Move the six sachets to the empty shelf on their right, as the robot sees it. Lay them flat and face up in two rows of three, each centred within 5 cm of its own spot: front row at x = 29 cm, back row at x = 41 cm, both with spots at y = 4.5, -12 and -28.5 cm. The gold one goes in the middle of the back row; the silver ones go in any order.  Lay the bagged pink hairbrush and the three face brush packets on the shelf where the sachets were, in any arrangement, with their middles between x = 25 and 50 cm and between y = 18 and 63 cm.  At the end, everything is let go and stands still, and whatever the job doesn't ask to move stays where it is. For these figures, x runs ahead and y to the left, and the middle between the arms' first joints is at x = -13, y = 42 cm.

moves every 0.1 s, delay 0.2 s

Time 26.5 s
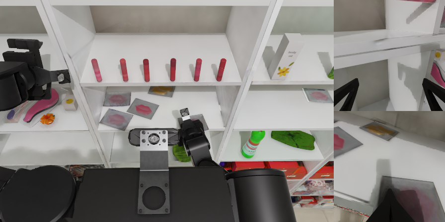C550 R514677384482545588595484528000e585689315 L417595370500536593498593464100e352608296

R499512492496498498500e502501493
R499512493496498498500
R500512493496499498500
R500512494496499498500
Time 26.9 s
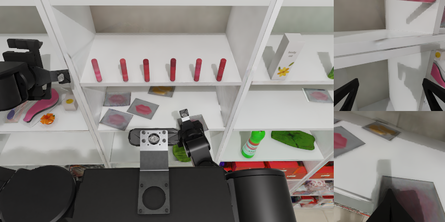C550 R513677383481545587594484529000e585689315 L417595370500536593498593464100e352608296

R499512494497499498500
R500508494497499498500
R500505495496499498500
R500495496497498497500
R500484500499497496500
R501485497503491488500
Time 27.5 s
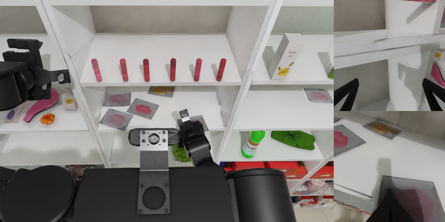C550 R513677382481547586594483530000e586688315 L417595370500536593498593464100e352608296

R503487493508485481500
R506492487510482477500
R505493487509482478500
R504492487510482478500
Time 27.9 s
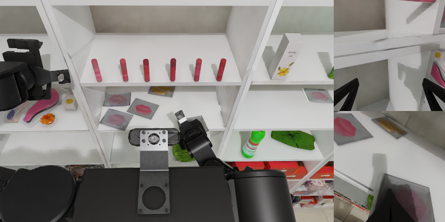C550 R514676380478549584583464542000e592683318 L417595370500536593498593464100e352608296

R504490488511483478500
R504493487510483478500e525472503
R503492487510482479500
R505492487511484479500
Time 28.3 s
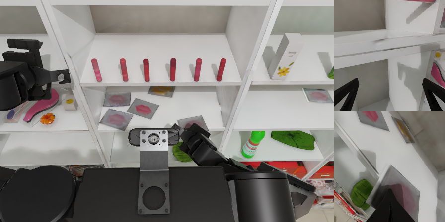C550 R515676375473547584555436554000e603672320 L417595370500536593498593464100e352608296

R505492487512484478500
R503493486511483479500
R504493486511483479500
R504496490515488485514
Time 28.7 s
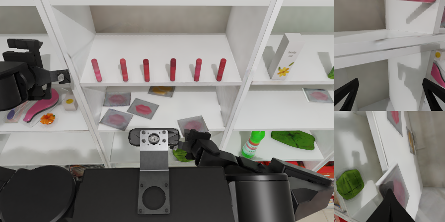C550 R517676370467544584520417552000e610663321 L417595370500536593498593464100e352608296

R502500492518491491510
R501513490516494495524
R504523491516497496516
R501523503511499497515
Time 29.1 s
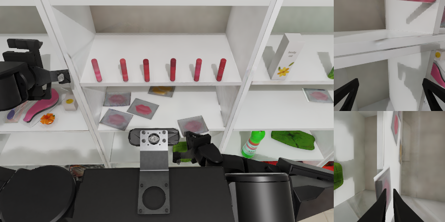C550 R517673368460526588498404527013e614658320 L417595370500536593498593464100e352608296

R497519514506500497507
R492506520506500500500
R489500519504499502500
R493495517504499501500
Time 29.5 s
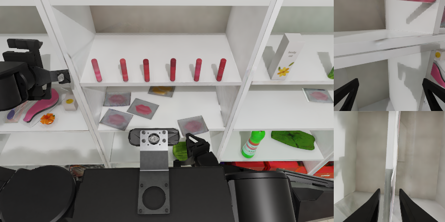C550 R517680370460514590495401513029e613662316 L417595370500536593498593464100e352608296

R496493513504500500500
R498493507503500500471
R498493504502500501471
R499492504502500501484
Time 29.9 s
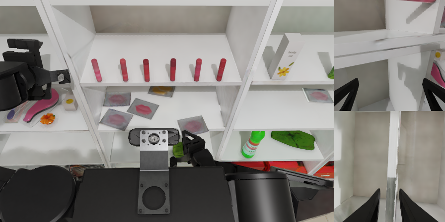C550 R514681374459512590495401511023e611665319 L417595370500536593498593464100e352608296

R500501502
R500502501
R500502501
R500500501
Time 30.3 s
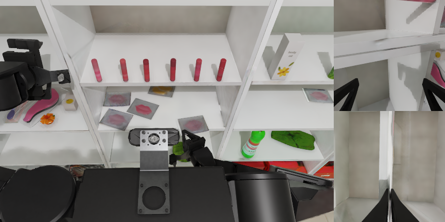C550 R514678375459508591498400508004e610665319 L417595370500536593498593464100e352608296

R500497499
R500490496
R500482493499499500497
R499479493
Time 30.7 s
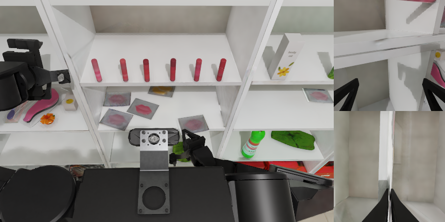C550 R514678376460509591496400508003e610664320 L417595370500536593498593464100e352608296

R500478494501499500497
R500483497
R500484498503499502498
R501489498503499501498
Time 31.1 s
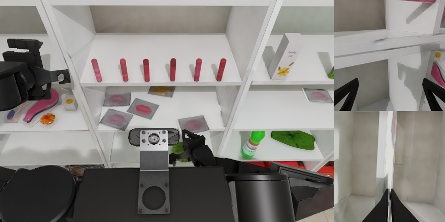C550 R513676374460514591494401513003e611663321 L417595370500536593498593464100e352608296

R501490498
R502491498
R501490499
R501493499
R500494500
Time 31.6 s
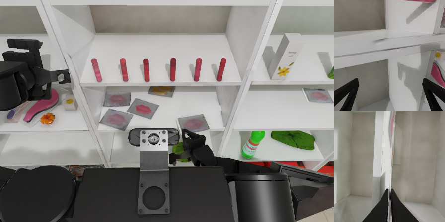C550 R514674374459513590494401512003e611662321 L417595370500536593498593464100e352608296

R500496500
R500498500
hold
hold
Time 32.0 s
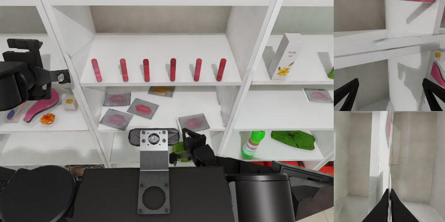C550 R514673373459512590495401511003e612662321 L417595370500536593498593464100e352608296

R503499493499499500498
R506499486499498500498
R512499467498495500498
R516502451496493499498
R526506442493491498498
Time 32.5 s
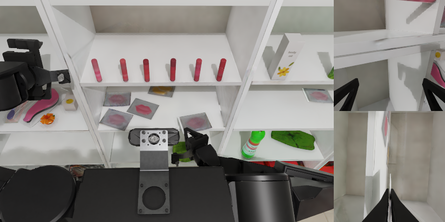C550 R516670371457509590495400508003e615658319 L417595370500536593498593464100e352608296

R533503443493490498498
R548504460493492496498
R555507473493493496498
R563509490495496495498
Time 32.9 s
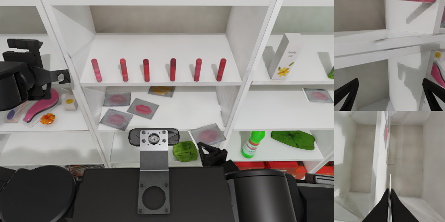C550 R527667353446511584494401509003e627639306 L417595370500536593498593464100e352608296

R568517497493497493498
R569516506494498493498
R569515511495499493498
R564513521495499493498
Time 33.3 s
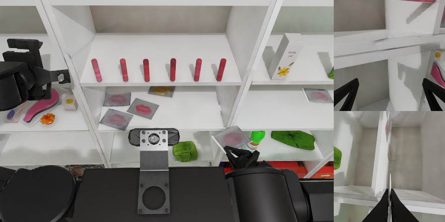C550 R549665350438515577492401513003e632608298 L417595370500536593498593464100e352608296

R561511529495499492498
R549503543497500492498
R541501553497501493498
R524494560499501495498
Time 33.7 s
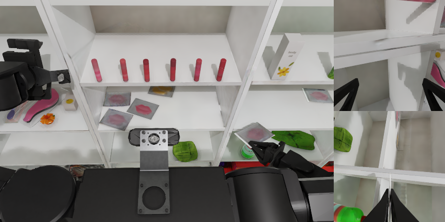C550 R571668358436526573486403522003e631595296 L417595370500536593498593464100e352608296

R514496562499502495498
R502495559499501498498
R501493560499502498498
R500495559499503498498
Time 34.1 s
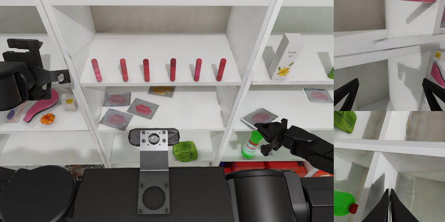C550 R579669379439537570476407529003e632600294 L417595370500536593498593464100e352608296

R499494560499503499498
R498498557498502499498
R498499556499503499498
R497504546498503500498e489539533
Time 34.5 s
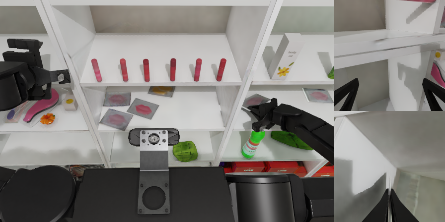C550 R578669400443545569471411534003e632618300 L417595370500536593498593464100e352608296

R495509536e488532529
R496509523499501502498
R498507514
R501507506497501499514
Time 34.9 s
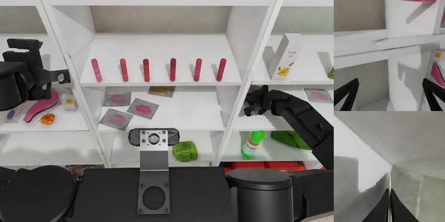C550 R575670415444547569470412536003e628631311 L417595370500536593498593464100e352608296

R500509501495500498505
R500512497493500496513
R502515494490500493508
R504512489491499494512
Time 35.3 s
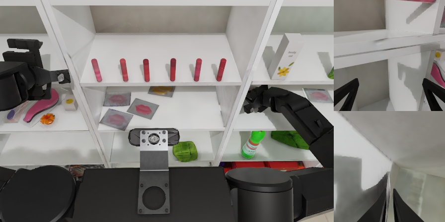C550 R577671417447551567468414540010e627631313 L417595370500536593498593464100e352608296

R505505486495499497507
R509504483497500499500
R512505483
R507509486
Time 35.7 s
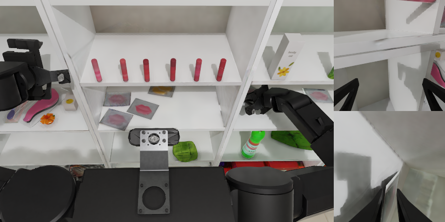C550 R579673414451560563462420546021e628629313 L417595370500536593498593464100e352608296

R502510488
R499509492
R499509494
R499509495
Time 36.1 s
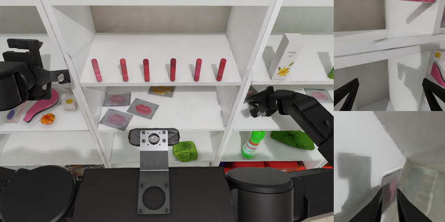C550 R582672411451561563462420547021e629626310 L417595370500536593498593464100e352608296

R499510495
R499509495
R499510495
R499506497
R500503498
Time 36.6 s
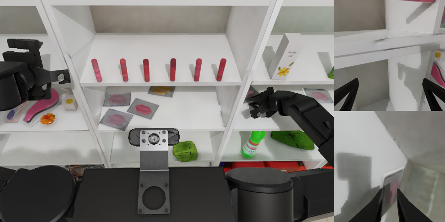C550 R582673410451561562462421548021e630626309 L417595370500536593498593464100e352608296

R500502499
R500502499
hold
hold
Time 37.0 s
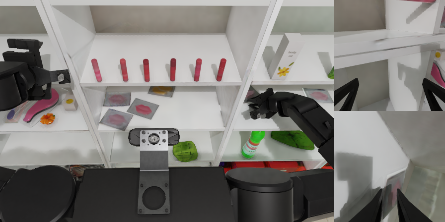C550 R582674409451562562462421548021e630626309 L417595370500536593498593464100e352608296

hold
R502497498
R504495495
R502492482499502501500
R497490471498504504500
R488491460498505505492
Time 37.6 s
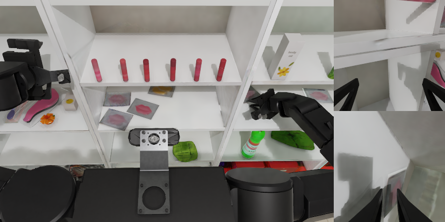C550 R583674407451562561464421550021e630624307 L417595370500536593498593464100e352608296

R481493456498507507492
R473497449496506508490
R471498446495506509500
R464498447494506510500
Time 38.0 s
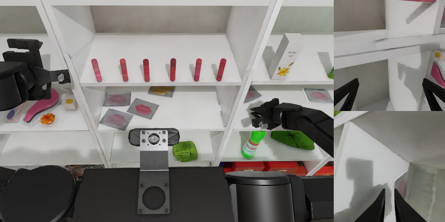C550 R580670393452558565479420556012e633613297 L417595370500536593498593464100e352608296

R458504446491506510500
R443502457491504511493
R436502465491503510493
R429498483494501511500
